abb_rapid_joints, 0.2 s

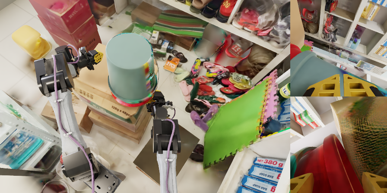R joints 35 194 110 77 -11 114, 468 211 -200, 68 72 -11, -38 22 -90, 51. L joints 56 165 103 34 74 -82, 434 528 -54, 94 -32 -14, 24 29 93, 0. Camera 89 -9 702, 34 25 -91, 59 -81 0
T_ROB_R: MoveAbsJ [34.8,193.9,110.1,77.3,-11.5,114.2], vmax, fine, tool0;
T_ROB_R: g_MoveTo 50.7;
T_ROB_L: MoveAbsJ [56.3,165.3,102.8,33.7,73.6,-82.4], vmax, fine, tool0;
T_ROB_L: g_MoveTo 0.0;

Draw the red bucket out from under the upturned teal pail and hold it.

T_ROB_R: MoveAbsJ [35.1,191.4,109.1,79.8,-11.8,114.0], vmax, fine, tool0;
T_ROB_R: g_MoveTo 49.9;
T_ROB_L: MoveAbsJ [56.1,164.9,103.0,34.0,73.7,-82.1], vmax, fine, tool0;
